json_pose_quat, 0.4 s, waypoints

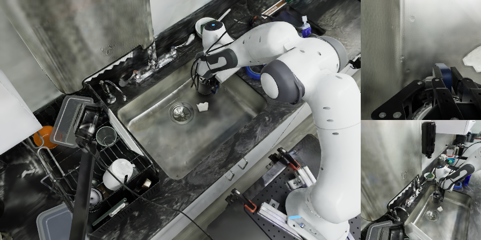R 608 -145 80, -18 -3 -98, -1 100 -2, 15. Camera 146 469 1209, 34 -30 -89, -65 -76 1
{"arm": {"position": [0.608, -0.145, 0.080], "rotation": [0.092, 0.005, -0.996, 0.013], "gripper": 0.015}}

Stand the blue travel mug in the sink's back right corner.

{"arm": {"position": [0.614, -0.142, 0.078], "rotation": [0.089, 0.001, -0.996, 0.000], "gripper": 0.000}}
